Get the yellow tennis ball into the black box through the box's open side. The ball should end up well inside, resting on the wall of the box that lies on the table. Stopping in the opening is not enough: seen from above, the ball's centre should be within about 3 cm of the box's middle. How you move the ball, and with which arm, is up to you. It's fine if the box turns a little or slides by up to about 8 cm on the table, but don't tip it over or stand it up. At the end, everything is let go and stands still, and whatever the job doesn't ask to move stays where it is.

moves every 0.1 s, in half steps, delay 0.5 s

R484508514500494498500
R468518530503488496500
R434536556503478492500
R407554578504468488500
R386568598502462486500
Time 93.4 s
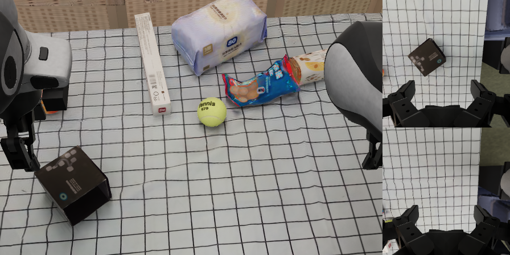C555 R568657350500600498505498400085e574571234 L442655349500600500507500400085e449570230

R377576609502458484500
R375580619502458482500
R375580623502458482500
R375580625502460482500
R372582626502460482500
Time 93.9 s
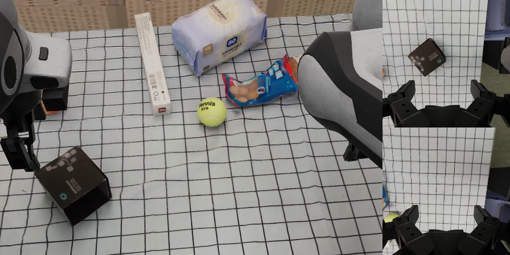C555 R559661357504600503514503401085e573568240 L442655349500600500507500400085e449570230

R370584628502460482500
R368586628504460484500
R376598627504458484500
R384610628506456483500
R414626616506460483500
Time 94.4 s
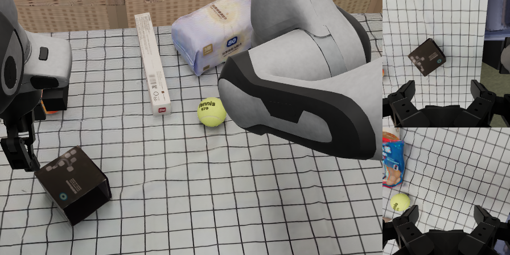C555 R537672376512599511542505409085e568563267 L442655349500600500507500400085e449570230

R438636603506464485500
R467624578506472489500
R490608561505480491500
R496570542505488495500
R496536528504494497500
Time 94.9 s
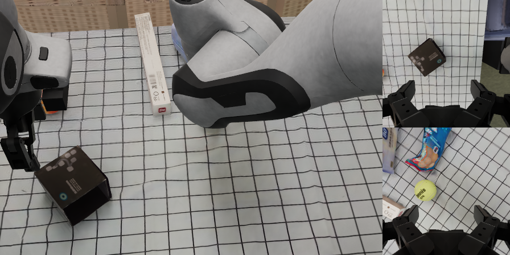C555 R516686396519596521567503426085e561568296 L442655349500600500507500400085e449570230

R493514519
R492504515
R494504511
R497506510
R497508508
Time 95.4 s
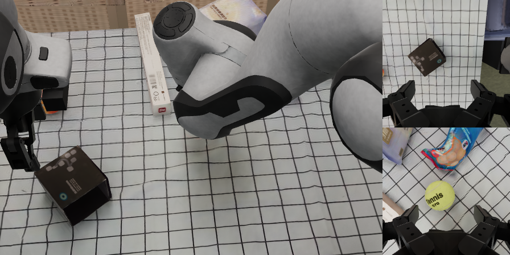C555 R512706407520595525579500438085e557577314 L442655349500600500507500400085e449570230

R497508506
R497506504
R500504502
hold
hold
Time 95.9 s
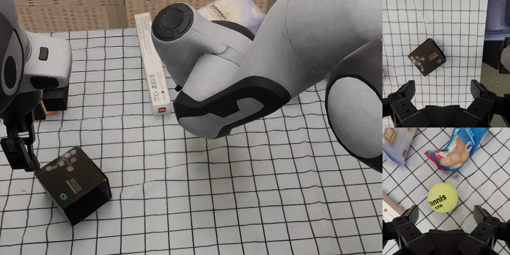C555 R512705408521594527579500439085e556578315 L442655349500600500507500400085e449570230

hold
hold
R501526508
R504552519
R508580527
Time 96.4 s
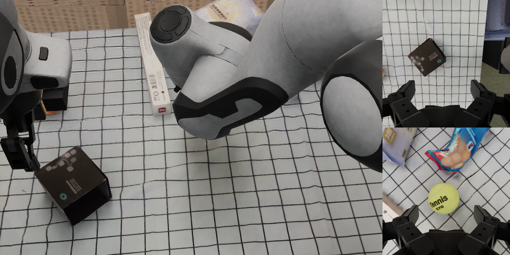C555 R511706409521594527579500439085e555580317 L442655349500600500507500400085e449570230

R512598530
R510588528
R509572525
R502542518
R498520516
R495504509
R495498507
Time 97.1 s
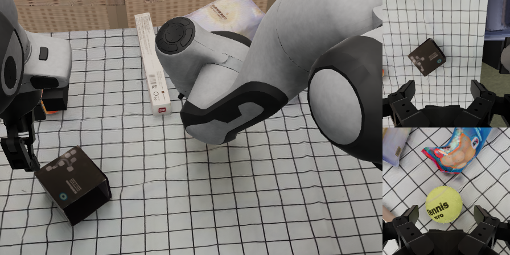C555 R513716411521594528579500439085e554583322 L442655349500600500507500400085e449570230

R496496503500500500460
R497498504500500500460
R500498502500502500460
R500500502500502500460
R500500500500502500460
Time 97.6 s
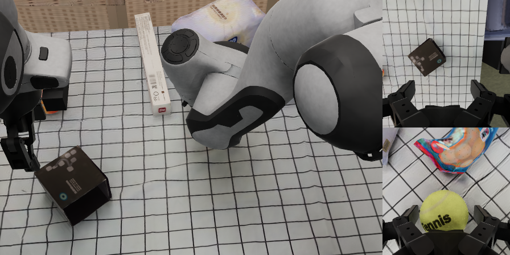C555 R514724414521594527579500439085e553589327 L442655349500600500507500400085e449570230

R502500500498500500460
R502500500498500500460
R502500500498500500460
hold
hold
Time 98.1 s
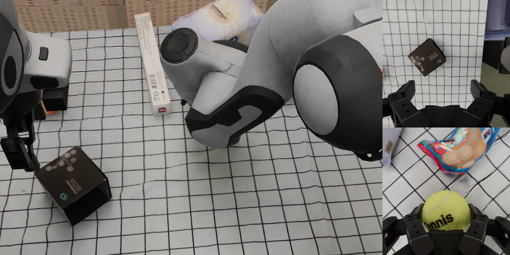C555 R514724414521594527579500439063e553589327 L442655349500600500507500400085e449570230

hold
hold
hold
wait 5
R497476494
R494452487500496500490
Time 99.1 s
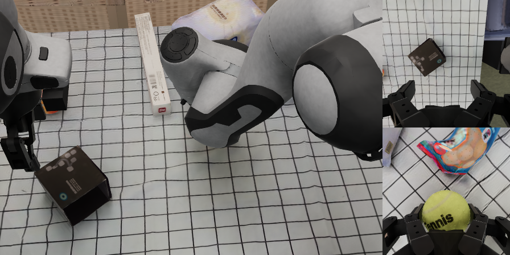C555 R514724414521594527579500438063e553589327 L442655349500600500507500400085e449570230

R482410467500492500490
R474368450502488500490
R459356410502474500490
R450358372502460498490
R443398337500448498490
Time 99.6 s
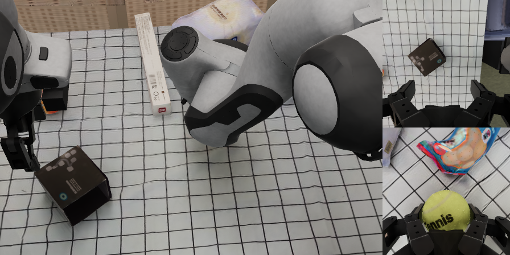C555 R514723414521594526579500439063e553588326 L442655349500600500507500400085e449570230

R442434317501440496490
R440468311500438498490
R436488312500436500490
R431500317500436502490
R426506325502436502490
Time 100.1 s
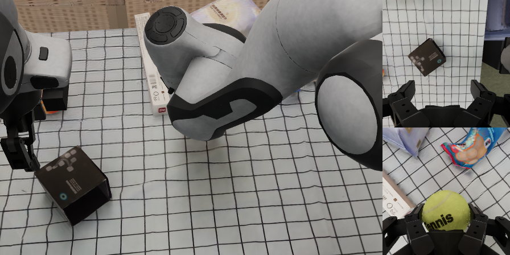C555 R502703404515594529589500454063e555578314 L442655349500600500507500400085e449570230

R426514341504432503490
R426520357504428503490
R428526375504422503490
R428532390502418502490
R428540404502420502490
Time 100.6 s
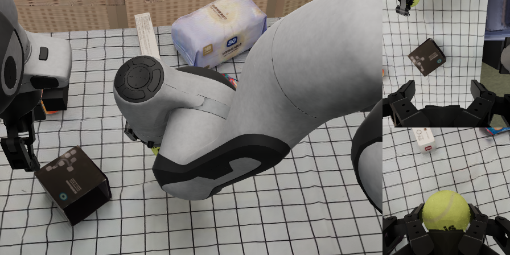C555 R486702372504595530600499492063e555570300 L442655349500600500507500400085e449570230

R429548412499424504490
R439546425497438504490
R445540440496448503490
R461526463497466504490
R473514476499478504490
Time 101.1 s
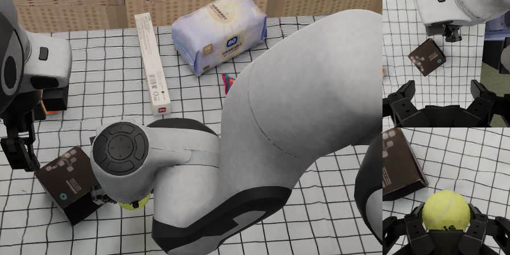C555 R472706352491595530594498533063e552570296 L442655349500600500507500400085e449570230

R482506484499488504490
R488502486499492504490
R490500487499494504490
R492500485499494504490
R494502485499494504490
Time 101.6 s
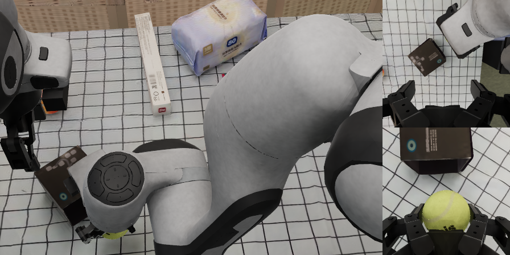C555 R464712341483595524579498561063e548573302 L442655349500600500507500400085e449570230

R497502490
R501502492
R503502496
R504500499
R504500499
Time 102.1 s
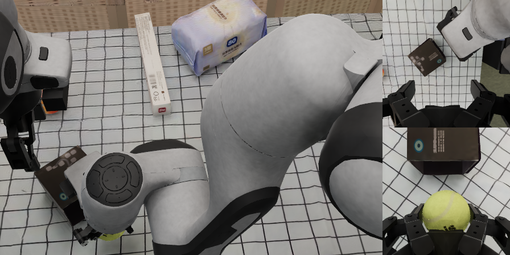C555 R462712341481595524576499564063e548574303 L442655349500600500507500400085e449570230

R504500499
R504500499
R504498501
R504498501
R504498503
R504498503
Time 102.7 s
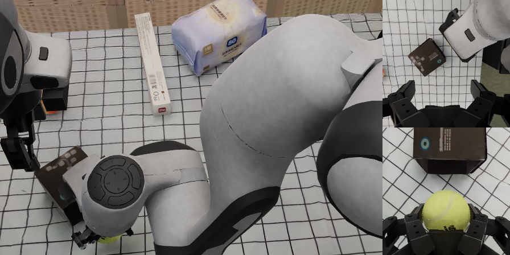C555 R461713340480595523575500566063e547574303 L442655349500600500507500400085e449570230

R502498502
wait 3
R490506513
R480516526504500503490
R466528540
R451538548
R443550549501500504490
R443558547
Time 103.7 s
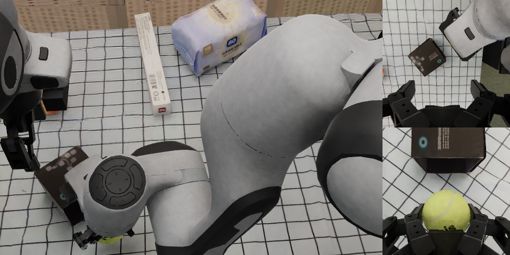C555 R462713340480595523576500565063e547574304 L442655349500600500507500400085e449570230

R451556538
R458550529
R465538520
R472526514
R476518511
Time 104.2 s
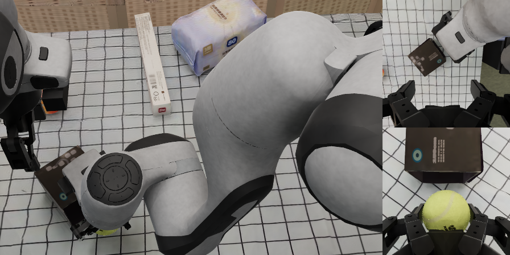C555 R459716346479594526576499565063e544577307 L442655349500600500507500400085e449570230

R481512510
R483510510500500502522
R483510510500502502522
R483510508500502502522
R485510506500500502516
